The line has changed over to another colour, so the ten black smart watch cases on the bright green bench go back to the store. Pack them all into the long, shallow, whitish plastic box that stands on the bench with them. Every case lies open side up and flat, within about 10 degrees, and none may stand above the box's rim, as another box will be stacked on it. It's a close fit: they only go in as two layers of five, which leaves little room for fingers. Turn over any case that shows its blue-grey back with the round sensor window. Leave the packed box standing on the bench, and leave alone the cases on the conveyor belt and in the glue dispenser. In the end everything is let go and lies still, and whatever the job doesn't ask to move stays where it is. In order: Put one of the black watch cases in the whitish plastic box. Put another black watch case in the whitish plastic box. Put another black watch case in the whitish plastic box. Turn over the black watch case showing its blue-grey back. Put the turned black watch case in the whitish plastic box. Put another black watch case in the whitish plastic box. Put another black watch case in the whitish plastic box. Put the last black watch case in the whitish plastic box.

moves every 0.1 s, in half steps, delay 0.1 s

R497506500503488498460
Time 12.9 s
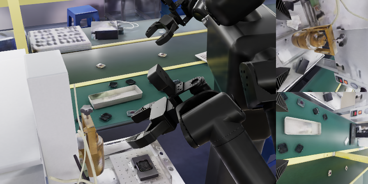C531 R508638583428561467459501591094e615638578 L487636419419558512514499599094e579641362

R496512498506474495460
R494526502509452488460
R492536503510434483460
R490546507514426482469
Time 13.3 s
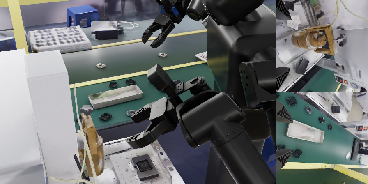C531 R506641582442566452435498576053e614630585 L487636419419558512514499599094e579641362

R489546506516424485479
R489546506518422487490
R488544507522422489500e405416566
R484544509522424493500e399412555
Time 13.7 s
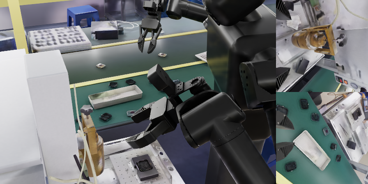C531 R504649582482578440403498526027e598616600 L487636419419558512514499599094e579641362

R490546510521422494500
R492544509522424499500
R487538510522426503500
R487538510519426506500
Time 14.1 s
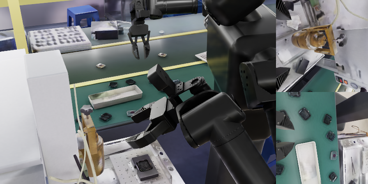C531 R501657583515587453405499467027e576600608 L487636419419558512514499599094e579641362

R487538510518428507500
R488542511517426510500
R488542511517422512500
R489540508514424515500
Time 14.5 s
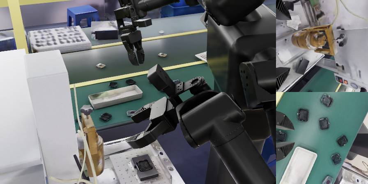C531 R498665584527594478439499421027e554587605 L487636419419558512514499599094e579641362

R485534504510426517500
R484528502505434516500
R483524498501442514500
R486520498500452513500
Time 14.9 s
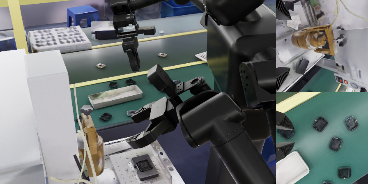C531 R495673586521598498487501401027e542584601 L487636419419558512514499599094e579641362

R488518494498454511500
R490518493497456512500
R490516490496458511500
R491514492496460511500
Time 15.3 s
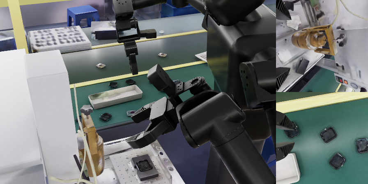C531 R493677587512599503521501402027e542587601 L487636419419558512514499599094e579641362

R491514492496462511500
R494516495494462509500
R495518494494460509500e528492511
R498516494495464506500e528490511
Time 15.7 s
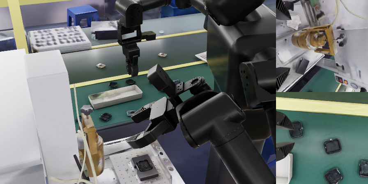C531 R490681586504600502547500412027e546589603 L487636419419558512514499599094e579641362

R500512497496470505500
R499506496498484504500
R504502495
hold
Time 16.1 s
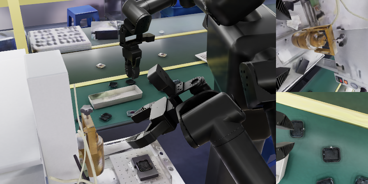C531 R490683586500600501561500421027e551588604 L487636419419558512514499599094e579641362

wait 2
R503514500498502501490
R507530502498502501490
R511536504499502498493
R508534504
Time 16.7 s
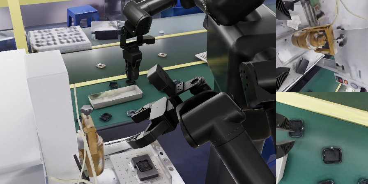C531 R490686586499600500561500421019e551589605 L487636419419558512514499599094e579641362

R504526502
R503520500
R501510502502500499483
R503504500502500499483
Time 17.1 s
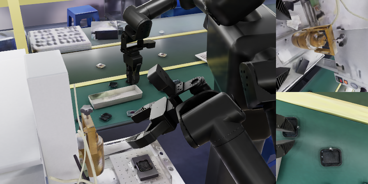C531 R491691586499600500561500421014e550590604 L487636419419558512514499599094e579641362

R502502499500502500490
hold
R501478502
R501454502
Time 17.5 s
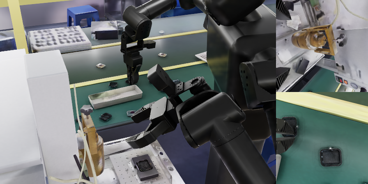C531 R492690586501600500560499420006e550589604 L487636419419558512514499599094e579641362

R496442478501504502496
R497444455501510502496
R495464439500512503496
R495484434500514503496
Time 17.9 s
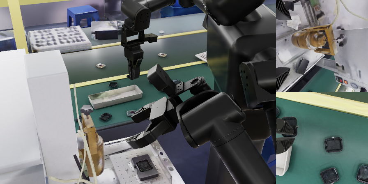C531 R492680580500600500556500417005e549587604 L487636419419558512514499599094e579641362

R502496429500518500496e462480483
R501500424500520500496e463478480
R501508444502516499496
R501516454502512499496
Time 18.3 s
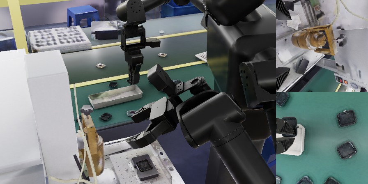C531 R492679564499600499545500411005e543584601 L487636419419558512514499599094e579641362

R502510476
R504504495
hold
hold
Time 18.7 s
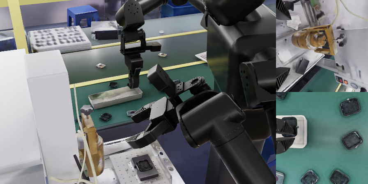C531 R492681560500600500541500409005e540584599 L487636419419558512514499599094e579641362

R502516499
R504532499
R506536498
R504534499
R502526499
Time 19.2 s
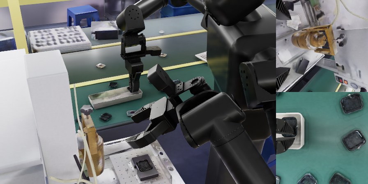C531 R492687559499600500541500409005e539586599 L487636419419558512514499599094e579641362

R503518500
R498510501500500500514
R498504501500500500507
R500494500
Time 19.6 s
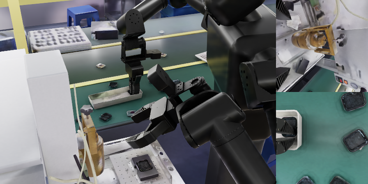C531 R493690559500600500542500409010e539587599 L487636419419558512514499599094e579641362

R502486499
R500468500
R499456498
R516454505500520500500
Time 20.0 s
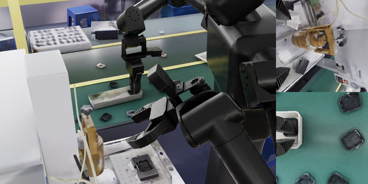C531 R493685559500600500541500409012e543586601 L487636419419558512514499599094e579641362

R539458516500538500500
R560480527500556500514
R574494525498566501514
R584502525500568500511
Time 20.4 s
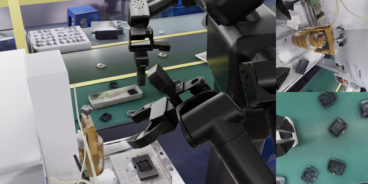C531 R502679563500600500510500400019e556589605 L487636419419558512514499599094e579641362

R584500522498568501500
R579504519497564500500
R573506518497562500500
R551516512498542501500
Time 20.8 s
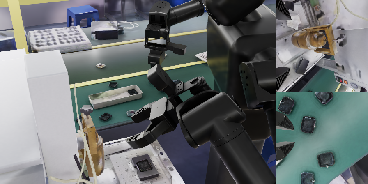C531 R519680569500600500460500408026e584600608 L487636419419558512514499599094e579641362

R532524506500524500500
R514516502499510498500
R506504498
hold
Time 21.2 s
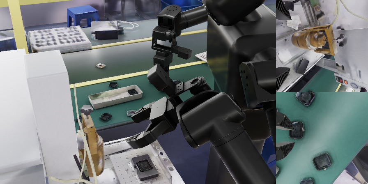C531 R525683570500600500446500416026e596604605 L487636419419558512514499599094e579641362

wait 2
R500514497500500500491
R500526493500500500491
R502532493502500499493
R502530496
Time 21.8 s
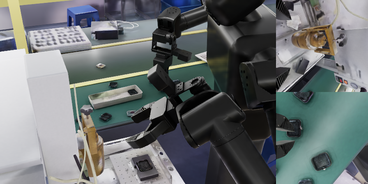C531 R524687569500600500446500416019e595604606 L487636419419558512514499599094e579641362

R503522498
R503516500
R501510502500500500483
R500504500500500500483
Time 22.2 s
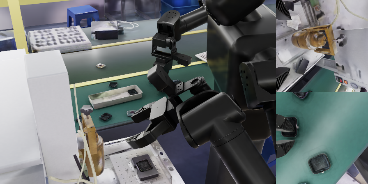C531 R525691569500600500446500416014e593603606 L487636419419558512514499599094e579641362

R500502500500502500490
hold
R500482500
R500462500
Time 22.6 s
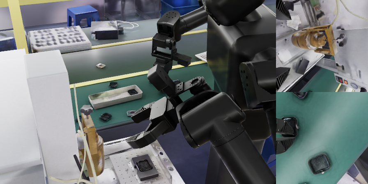C531 R525690569500600500446500416006e593603606 L487636419419558512514499599094e579641362

R485448496500490500496
R472442493501482502496
R439460485501464504496
R418482477500448503496
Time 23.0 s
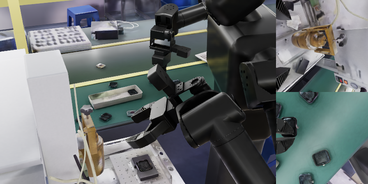C531 R521681567500600500455500411006e588601607 L487636419419558512514499599094e579641362

R409494475502442499496
R409498475502442499496
R409500478503442500496
R409500478503442500496
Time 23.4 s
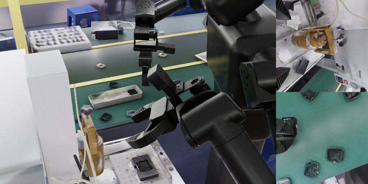C531 R503679561500600499497499400006e558590606 L487636419419558512514499599094e579641362

R413500477503446500496
R418502477501448502496
R441508484501464502496
R463512490500480500496
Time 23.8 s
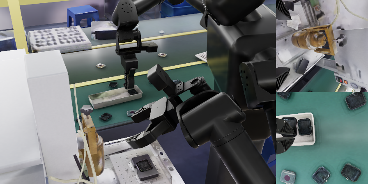C531 R486680556500600500536500407006e535582596 L487636419419558512514499599094e579641362

R485510496502490499496
R496500498
R500498500
hold
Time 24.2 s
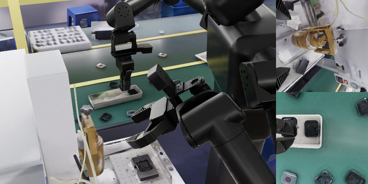C531 R483681555500600500542500409005e531582593 L487636419419558512514499599094e579641362

hold
R500514500
R498530501
R502538499
R502536499
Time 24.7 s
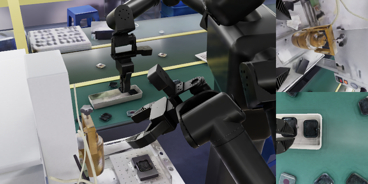C531 R483685555500600500542500409005e530584593 L487636419419558512514499599094e579641362

R503526500
R501518502
R498510501500500500514
R500506503500500500507
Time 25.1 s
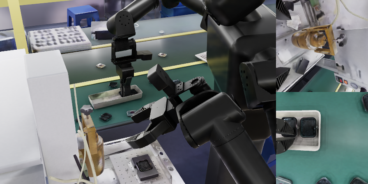C531 R483689555500600500542500409006e529585592 L487636419419558512514499599094e579641362

R500496500
R500488497
R502470499
R504454502
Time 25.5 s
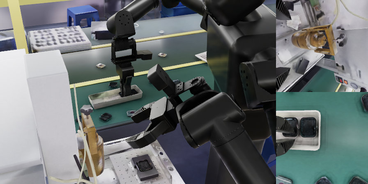C531 R483688555500600500542500409012e530585593 L487636419419558512514499599094e579641362

R534454519498502501500
R568460534
R604480549500504500514
R621494555498504501514
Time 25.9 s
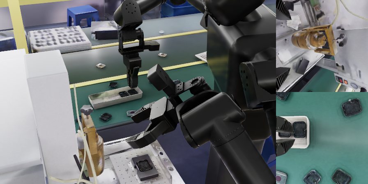C531 R493679561500600501540501409014e542585600 L487636419419558512514499599094e579641362

R630502558497502500511
R626500556500502500500
R622498554500504500500
R618498554
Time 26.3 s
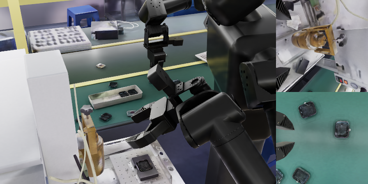C531 R524679575501600500538500407026e575594608 L487636419419558512514499599094e579641362

R600502547500504503500
R587506540
R564514529
R544522519
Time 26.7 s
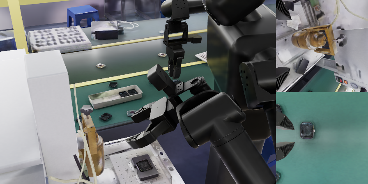C531 R540681583500600500536500407026e597598606 L487636419419558512514499599094e579641362

R522516506
R509504496e509486498
Re500484503
hold
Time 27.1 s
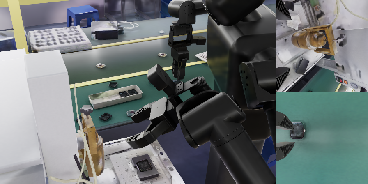C531 R545683585500600500536500407026e604598604 L487636419419558512514499599094e579641362

hold
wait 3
R505514496500500500491
R508528494500500500491
R512532493499502498493
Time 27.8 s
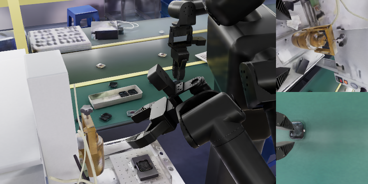C531 R545685585499600501536501407022e604597604 L487636419419558512514499599094e579641362

R511530494e495466504
R506524501e490458507
R509516506
R504508502500500500483
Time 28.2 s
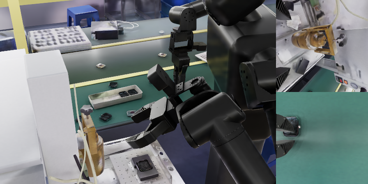C531 R546690584500600500536500407018e603593604 L487636419419558512514499599094e579641362

R501504502500500500483
R503502500499500498490e492476503
R503500500499500498495e490472503
R503480500500500500495
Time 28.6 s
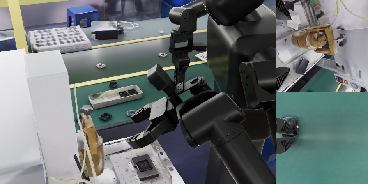C531 R546691584499600500536500407006e602590604 L487636419419558512514499599094e579641362

R503458500500500500495
R477446492
R456442485e454470515
R414462472e398474527
